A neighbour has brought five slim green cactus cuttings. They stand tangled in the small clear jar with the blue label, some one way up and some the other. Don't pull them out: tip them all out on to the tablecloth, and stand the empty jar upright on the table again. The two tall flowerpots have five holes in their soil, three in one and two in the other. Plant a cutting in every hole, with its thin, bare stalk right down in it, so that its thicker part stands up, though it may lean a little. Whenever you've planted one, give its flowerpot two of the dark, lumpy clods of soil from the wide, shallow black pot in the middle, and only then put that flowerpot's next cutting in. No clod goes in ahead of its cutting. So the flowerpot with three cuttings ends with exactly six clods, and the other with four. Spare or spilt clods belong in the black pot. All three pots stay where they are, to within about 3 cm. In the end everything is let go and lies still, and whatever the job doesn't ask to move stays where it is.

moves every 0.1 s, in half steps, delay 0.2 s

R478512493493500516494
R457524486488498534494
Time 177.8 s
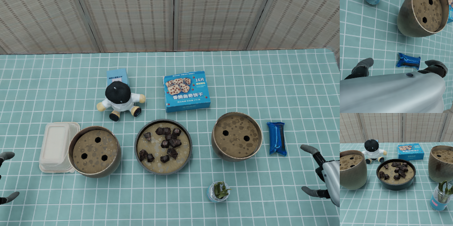C567 R590676280462586535490458590102e613602204 L388674275534581547494452587096e374600196

R441536479484496541500
R439540479482496543500
R435540477482496545500
R437540477482496545500
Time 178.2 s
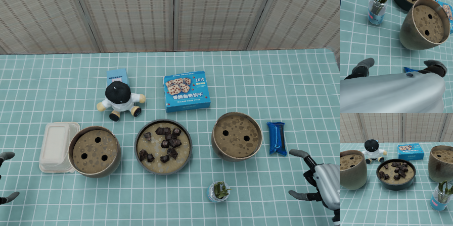C567 R579682276439574526500467594099e613606205 L388674275534581547494452587096e374600196

R435540477482496545500
R435540479484496543500
R435540479484496543500
R435540479482496545500
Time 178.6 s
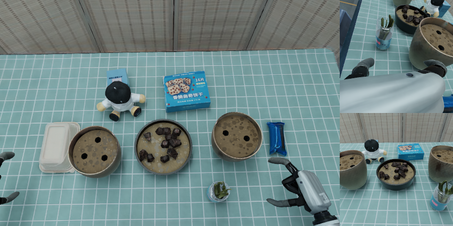C567 R566689272416552517507480598099e610615206 L388674275534581547494452587096e374600196

R437538479482496543500
R437538477484496541500
R451530482489498532500
R463524486493498524500
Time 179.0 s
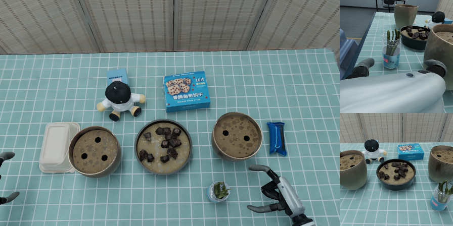C567 R553697268403523510510496599099e606626207 L388674275534581547494452587096e374600196

R482510495497498512500
R492504498
hold
hold
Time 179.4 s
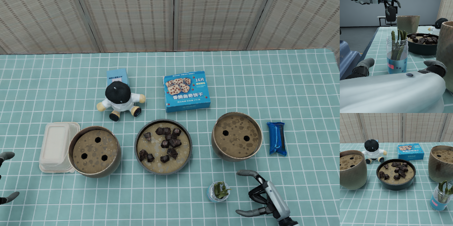C567 R549700266401513509509500600099e602633207 L388674275534581547494452587096e374600196

hold
R476508503
R452516506
R442514505
R452510506
R466506504
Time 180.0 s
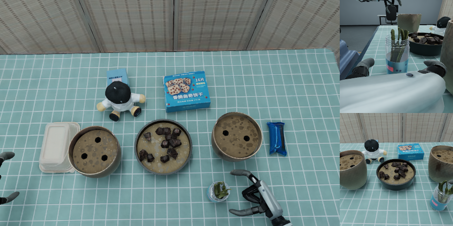C567 R541702266401514508508499600099e600635207 L388674275534581547494452587096e374600196

R472504503
R486502503498502500460
R494500502498500502460
R502498502500500502463
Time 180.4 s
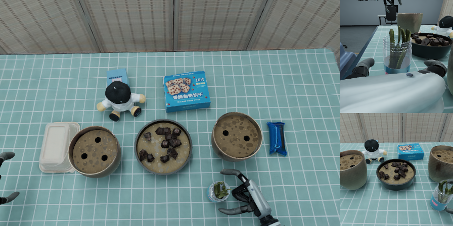C567 R536703267401514508508500600074e598638208 L388674275534581547494452587096e374600196

R502500500500500500481
R500500500500500500483
R500500500500500500483
R500500500500500500483
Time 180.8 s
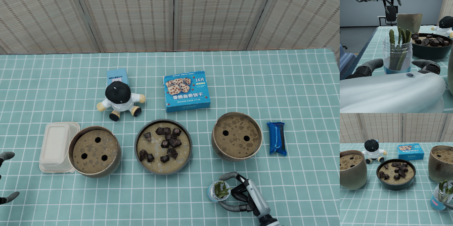C567 R536703267401513508508500600057e599636208 L388674275534581547494452587096e374600196

R500478500506496496490
R500454502512492491490
R498440504521486487490
R498438506525482483490
R498444506527480481490
R498448506527480481490
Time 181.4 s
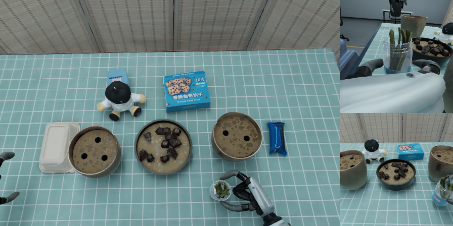C567 R536693267403523501499487599057e602631210 L388674275534581547494452587096e374600196

R498470502517488489490
R500488502506496498490
hold
hold
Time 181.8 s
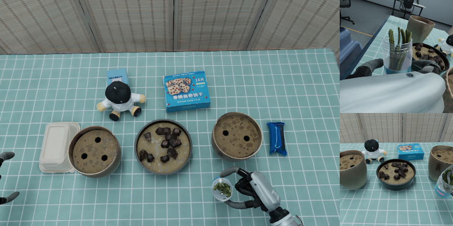C567 R535687268405531496489476596057e604626213 L388674275534581547494452587096e374600196

hold
hold
R498480502515490489490
R498460504529480477490
R498450506537474474490
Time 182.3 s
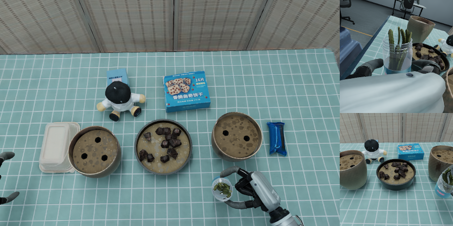C567 R535686268406534495485473595057e605625214 L388674275534581547494452587096e374600196

R498454506537472472490
R500462506539470472490
R500464508539470472490
R500472506539470470490
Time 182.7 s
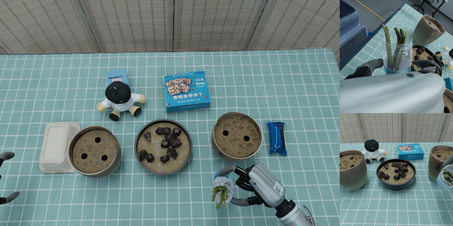C567 R535677269417554489460455580057e606617220 L388674275534581547494452587096e374600196

R500474506539472470490
R500482506539472472490
R500486506537472472490
R500494506537470470490
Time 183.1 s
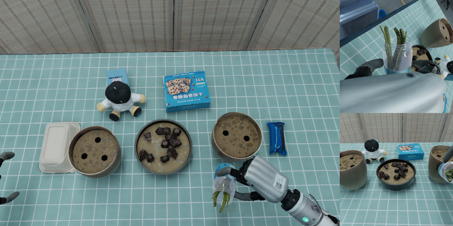C567 R535673270432573492436447555057e605610226 L388674275534581547494452587096e374600196

R500498506539470472490
R500508508539472472490
R498516506539472472490
R498528506537472470490
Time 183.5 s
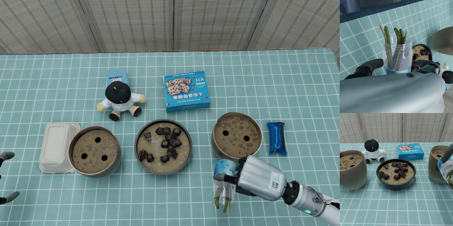C567 R534673271450587502416451525057e603605231 L388674275534581547494452587096e374600196

R500538506537472470490
R500556506537472470490
R498572504537470470490
R498582502531474473490
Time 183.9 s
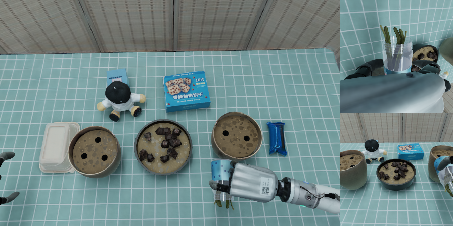C567 R534680272467592520405468495057e600606235 L388674275534581547494452587096e374600196

R498586504527478477490
R496552492530488491490
R495516482534498504490
R485500477530502507490
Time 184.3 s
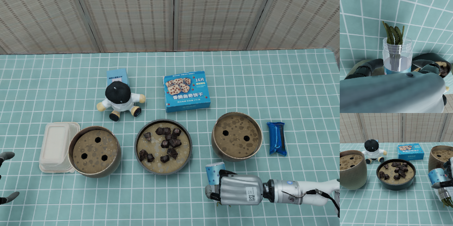C567 R534695272477589538404486474057e597612237 L388674275534581547494452587096e374600196

R473498481526502507490
R461496484524502507490
R453498484522502505490
R447498486520500505490
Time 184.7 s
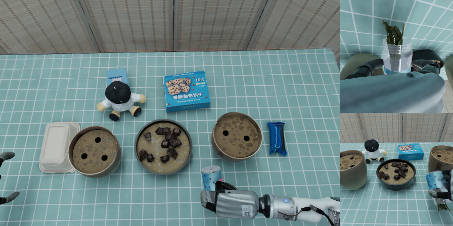C567 R529694269473578556405487472057e599617233 L388674275534581547494452587096e374600196

R445498488520500505490
R444498492520502505490
R444498494518502505490
R450498502518500505490
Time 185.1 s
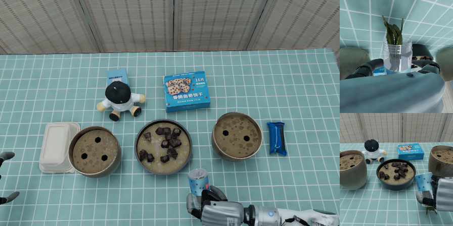C567 R517694266470567568405489470057e598622230 L388674275534581547494452587096e374600196

R454498510518500505490
R471498529514500505490
R484496541510500502490
R508488548506502500490
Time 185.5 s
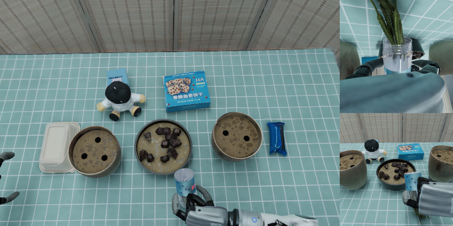C567 R509693268468558575406490468057e596626230 L388674275534581547494452587096e374600196

R526484547
R546474540
R557466529
R552456512
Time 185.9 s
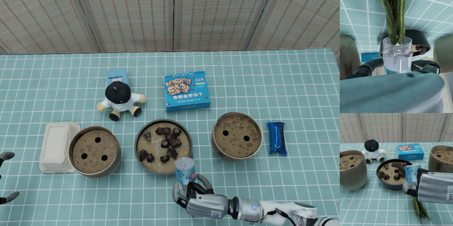C567 R513690277468556577406490468057e595625232 L388674275534581547494452587096e374600196

R544452502
R528456495
R518464497
R508480498
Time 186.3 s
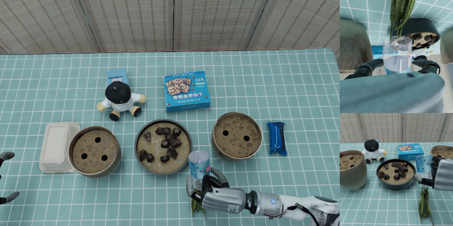C567 R521681278468555577406490468057e599618232 L388674275534581547494452587096e374600196

R506494502
R504500502
R504500502
hold
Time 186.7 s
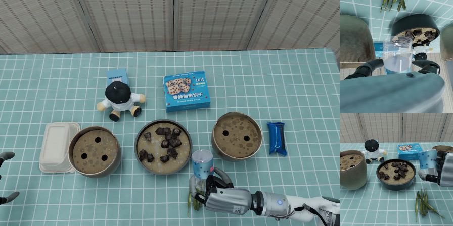C567 R522679278468556577406490468057e600614232 L388674275534581547494452587096e374600196

hold
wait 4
R512478499487506513490
R522456497473512527490
R530446497466516535490
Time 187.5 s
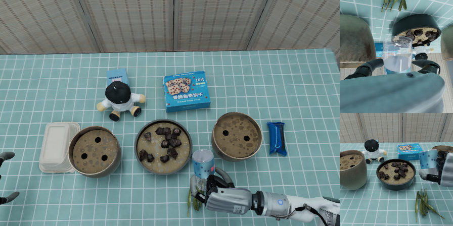C567 R523678278468558575405486471057e601614231 L388674275534581547494452587096e374600196

R532448495464516536490
R534454496464516538490
R536460496462518538490
R536468496462518536490
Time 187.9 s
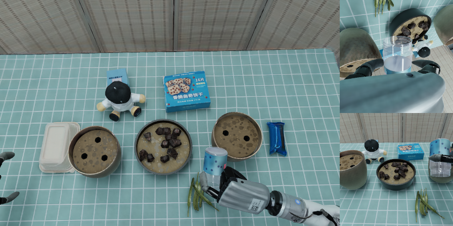C567 R528668277461566564410460486057e604614227 L388674275534581547494452587096e374600196

R534472494462518536490
R534478494462518536490
R534480496462518536490
R534484496462518536490
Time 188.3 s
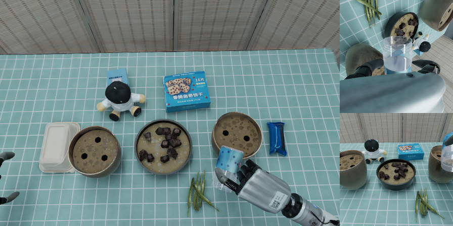C567 R536661276448570549426435515057e607614220 L388674275534581547494452587096e374600196

R534488496462518536490
R536494494462518536490
R536496494462518536490
R534502496462518536490
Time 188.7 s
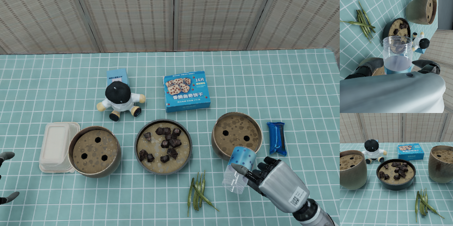C567 R543659275435566537449426543057e609615215 L388674275534581547494452587096e374600196

R534504496462518536490
R534510496460518536490
R534514494460518536490
R534520494462518534490
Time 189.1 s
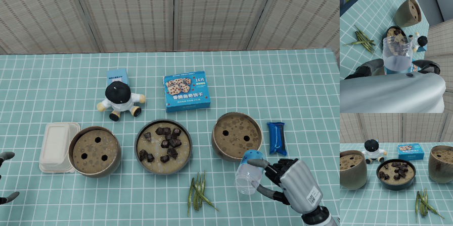C567 R550659274422556528475431568057e610615210 L388674275534581547494452587096e374600196

R534524494462516534490
R534532496460516536490
R534536496460518536490
R534548494460518534490
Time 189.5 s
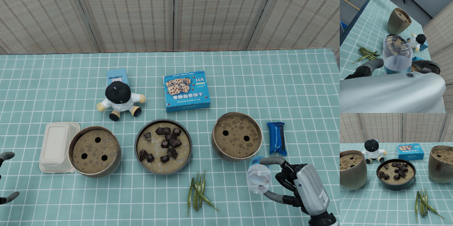C567 R557663273412541525501450586057e611614206 L388674275534581547494452587096e374600196

R534554494460516534490
R534576494460516534490
R532592493462516534490
R524610493469514527490
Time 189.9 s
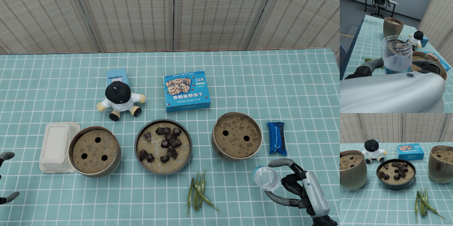C567 R563672272407525526520475595057e611615204 L388674275534581547494452587096e374600196

R516616495477510519490
R506596496488504509490
R500574498494500502490
R498544500
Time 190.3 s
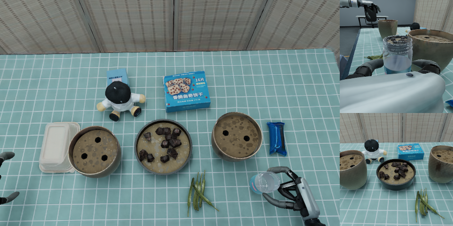C567 R568695271406514531531499595057e606627203 L388674275534581547494452587096e374600196

R496526500
R496512500
R496508500
R496504500
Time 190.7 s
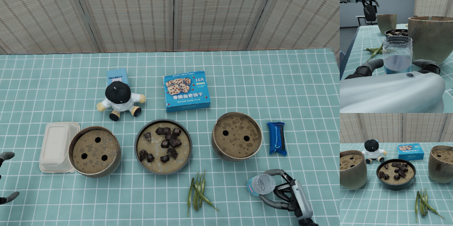C567 R568701271406514531531500595057e602633203 L388674275534581547494452587096e374600196

R496502500
R496500500
R496500500
hold
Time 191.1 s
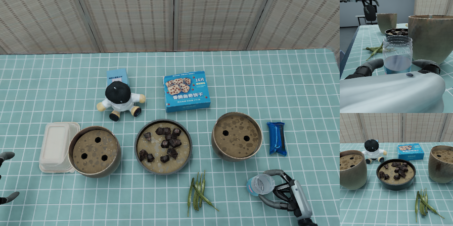C567 R568702271406514530531500595057e602634203 L388674275534581547494452587096e374600196

hold
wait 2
R500500500500500500531
R500500500500500500531
R500500500500500500519
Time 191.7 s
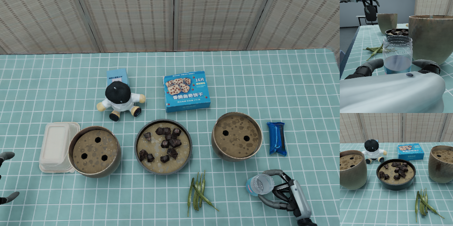C567 R568702271406514530530500595058e602634203 L388674275534581547494452587096e374600196

R500500500500500500506
hold
hold
hold
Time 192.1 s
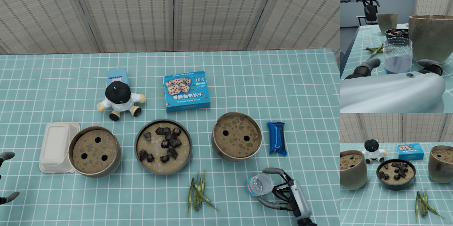C567 R568702271406514530530500595075e603631203 L388674275534581547494452587096e374600196

R512472495
R524444491
R524410495
R510392496
R506430500
R506478500
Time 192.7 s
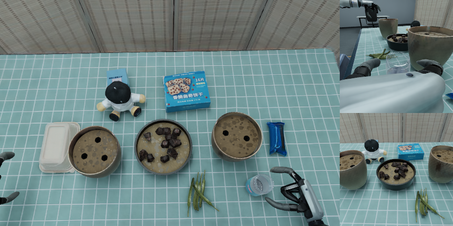C567 R570686270406514530530500595075e608622203 L388674275534581547494452587096e374600196

hold
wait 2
R486490499508488490500
R472482501517474481500
R464478502525464475500
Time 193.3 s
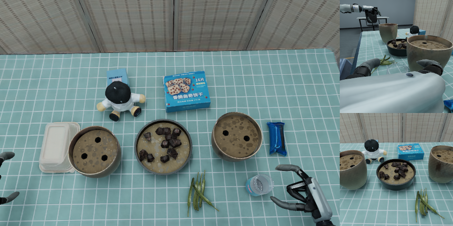C567 R570683270405516528528498596075e611616205 L388674275534581547494452587096e374600196

R462482502525460473500
R458486502525458473460
R458490502525458473460
R460496502527460473462
